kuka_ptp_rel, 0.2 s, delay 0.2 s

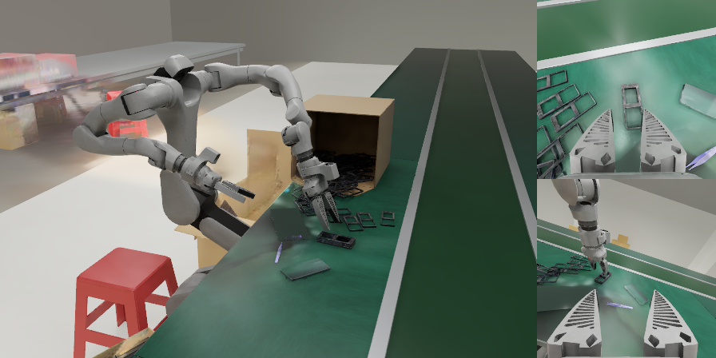R joints -155 6 4 -168 -20 -23 17, 365 -250 184, 94 1 -35, 12 -95 28, 119. L joints -13 5 118 -73 -154 21 49, 618 -96 64, 42 -10 -90, -23 -97 -1, 67. Camera 946 -1674 810, -31 89 -34, 94 33 0

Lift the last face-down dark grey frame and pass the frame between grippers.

L: PTP_REL {A1 -3.19, A2 5.28, A3 1.71, A4 -2.72, A5 6.36, A6 11.79, A7 -8.56}
L: GRIP(68.0)
